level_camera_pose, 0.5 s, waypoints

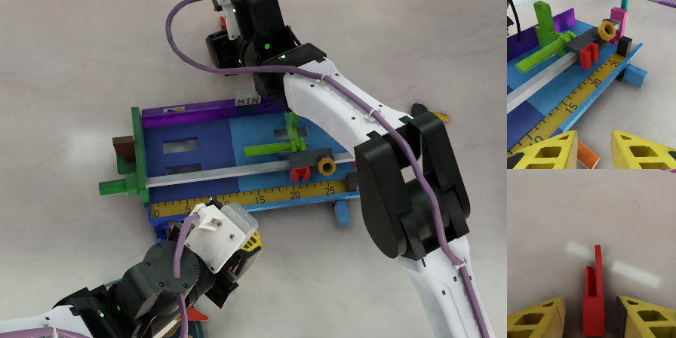R -4 840 601, -33 66 68, 90 0 43, 33. L 17 766 254, 63 40 67, 73 0 -68, 22. Camera 859, 4 91 41, 100 -4 0
R499710400467566568590500543033 L504692314563540567573500432022

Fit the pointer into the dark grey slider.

R499711400468567567590501543034 L504692314562540567573500432021
